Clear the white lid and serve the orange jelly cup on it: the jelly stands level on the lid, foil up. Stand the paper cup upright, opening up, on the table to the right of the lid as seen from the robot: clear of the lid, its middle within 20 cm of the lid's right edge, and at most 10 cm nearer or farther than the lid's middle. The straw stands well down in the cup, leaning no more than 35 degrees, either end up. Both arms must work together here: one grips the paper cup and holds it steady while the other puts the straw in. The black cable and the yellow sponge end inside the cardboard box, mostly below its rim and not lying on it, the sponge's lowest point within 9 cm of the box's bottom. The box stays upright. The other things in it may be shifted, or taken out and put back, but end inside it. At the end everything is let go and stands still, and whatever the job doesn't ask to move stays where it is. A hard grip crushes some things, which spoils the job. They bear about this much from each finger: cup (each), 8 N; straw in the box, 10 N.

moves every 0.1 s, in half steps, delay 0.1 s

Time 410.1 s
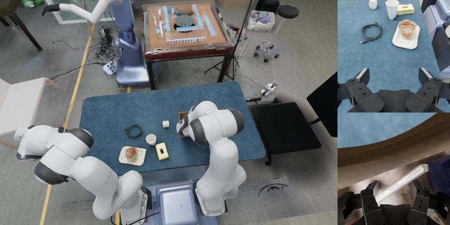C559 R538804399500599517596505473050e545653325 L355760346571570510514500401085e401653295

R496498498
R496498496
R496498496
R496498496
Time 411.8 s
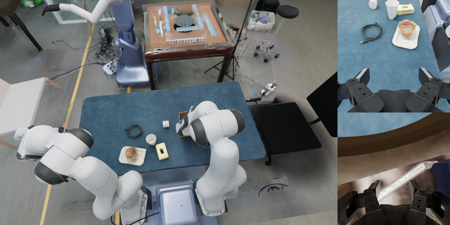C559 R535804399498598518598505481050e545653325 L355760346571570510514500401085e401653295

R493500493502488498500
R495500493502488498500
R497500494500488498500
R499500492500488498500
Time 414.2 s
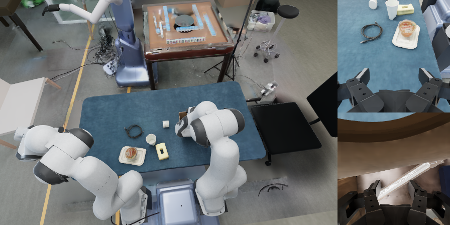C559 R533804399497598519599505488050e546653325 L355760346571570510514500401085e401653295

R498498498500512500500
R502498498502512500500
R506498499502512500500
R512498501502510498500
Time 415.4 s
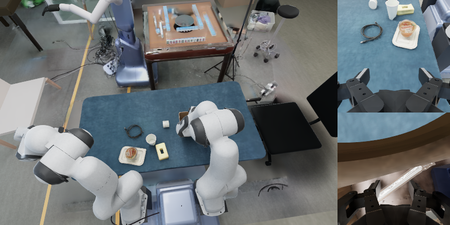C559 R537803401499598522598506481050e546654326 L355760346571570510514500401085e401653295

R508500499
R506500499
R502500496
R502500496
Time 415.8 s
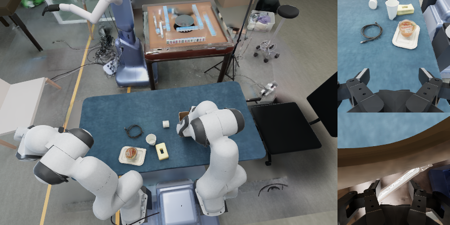C559 R537804401499597522598506480050e545654326 L355760346571570510514500401085e401653295

R502498496
R502498496
R500500496
R500500496
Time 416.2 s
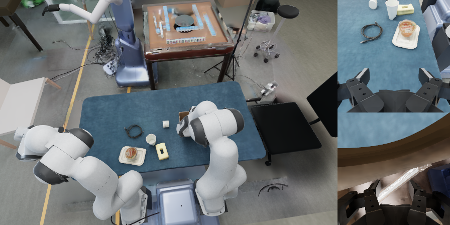C559 R537803401500597523597505478050e545654326 L355760346571570510514500401085e401653295

R500500496
hold
hold
hold
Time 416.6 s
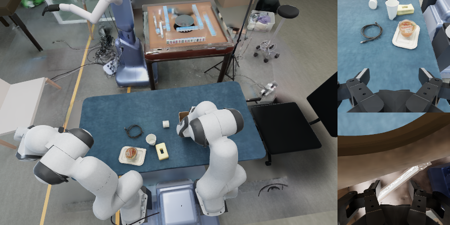C559 R538804401500597523597505478050e545654326 L355760346571570510514500401085e401653295

hold
R500496498
R500494496
R500494496
R500494496
R500494496500500502490
R500494496500500502490
R500496496498500502492
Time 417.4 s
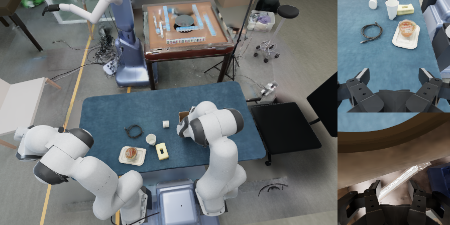C559 R538803401500597523597505478040e545654326 L355760346571570510514500401085e401653295

R496496496
R496496496
R495496495
R495496495
R494496497
R494496497
R494496497
R493496495498496502500
R491496495498494502500
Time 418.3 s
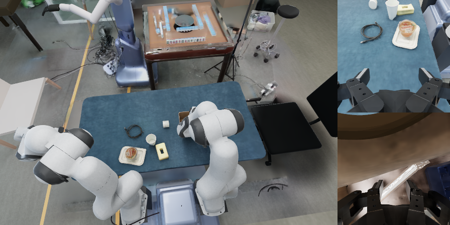C559 R538803401500597523597505478041e545653326 L355760346571570510514500401085e401653295

R491496493498492502500
R493496493496490500500
R493496493496490500500
R493496493496488500500
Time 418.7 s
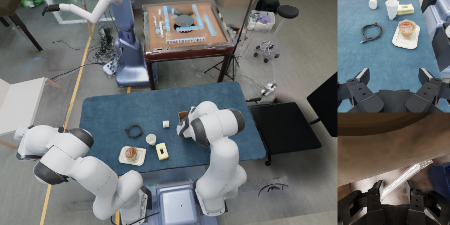C559 R536803400499598522598506481041e546653326 L355760346571570510514500401085e401653295

R493496493496488500500
R493496493496488500500
R495496493496488500500
R495496493496488500500
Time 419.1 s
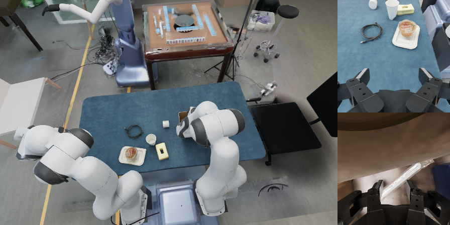C559 R535803399498598521599505485041e546653325 L355760346571570510514500401085e401653295

R495496495496488500500
R495496495496488500500
R493496495496486500500
R493496495496486500500
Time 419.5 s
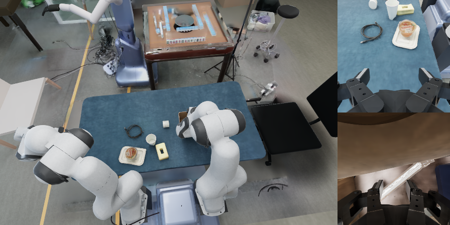C559 R533803399497598520599505489041e546653325 L355760346571570510514500401085e401653295

R493496495496488500500
R494496497496488500500
R494496497496488500500
R494496497496488500500
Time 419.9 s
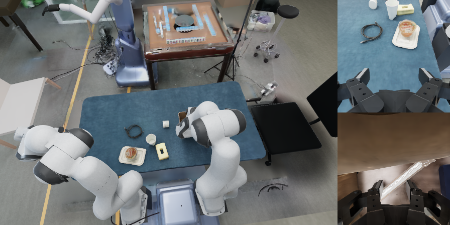C559 R532803398497598519600505493041e547653325 L355760346571570510514500401085e401653295

R496496500498490500500
R498496502498492500500
R502496502
R502496502
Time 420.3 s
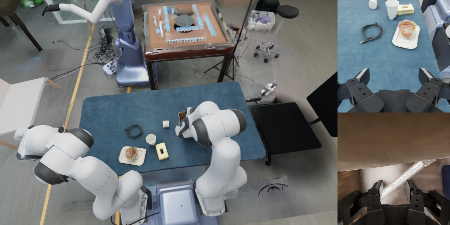C559 R531803397496598518600505496041e547653325 L355760346571570510514500401085e401653295

R504496502
R504496502
R502496504
R502496504
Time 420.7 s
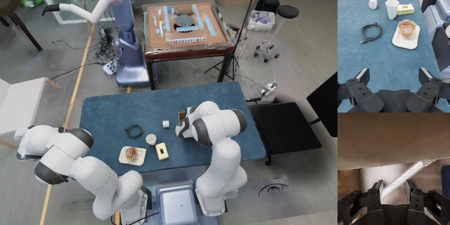C559 R532803397496598517600504497041e547652325 L355760346571570510514500401085e401653295

R500498504
R498500504
hold
hold
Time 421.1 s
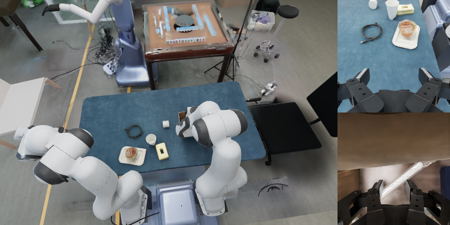C559 R532803397496598517600505498041e548652324 L355760346571570510514500401085e401653295

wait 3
R500502502500504502500
R500502502500508502500
R500502502500512502500
R500502500500514502500
R500502500500516502500
R502502498500518502500
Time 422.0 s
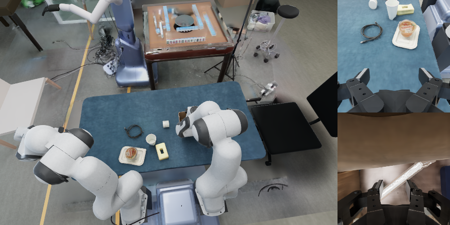C559 R532803398496598518600505495041e548652324 L355760346571570510514500401085e401653295

R504502498502518502500
R504504498502520502500
R510504503504518500500
R515504506506516499500
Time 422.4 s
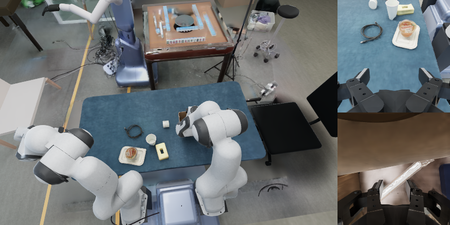C559 R532802398496598518599506489041e548652324 L355760346571570510514500401085e401653295

R519504510506512499500
R519504510508512499500
R513506508506510499500
R515508506506510499500
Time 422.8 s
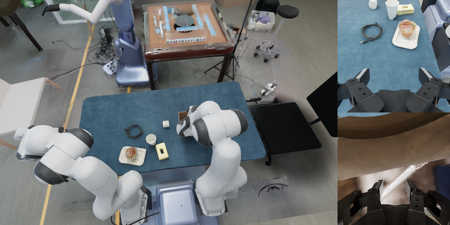C559 R535802400497598520599506487041e548652324 L355760346571570510514500401085e401653295

R515510506506510499500
R513510506506510499500
R513510506508510497500
R515512506508510497500
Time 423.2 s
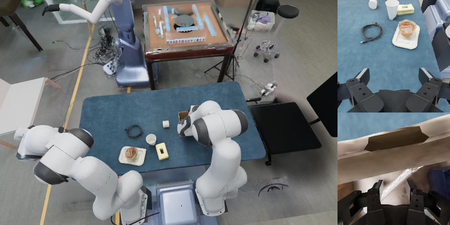C559 R537801402498598522599506485041e548652325 L355760346571570510514500401085e401653295

R512514503506508497500
R506514499504508498500
R504514496504508498500
R504512496504506500500
